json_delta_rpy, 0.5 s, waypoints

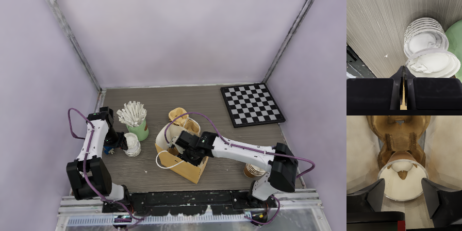R 155 -28 107, 16 23 -96, 86 -52 1, 68. L 233 306 123, -3 0 -100, 99 -17 -3, 2. Camera -138 49 940, 56 1 -83, -2 -100 -3

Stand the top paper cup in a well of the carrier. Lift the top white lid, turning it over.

{"right": {"position": {"x": -3.6, "y": -5.9, "z": -13.1}, "rotation": {"roll": -3.1, "pitch": 0.6, "yaw": -0.1}, "grip": 0.83}, "left": {"position": {"x": -0.1, "y": 0.0, "z": 0.0}, "grip": 0.01}}
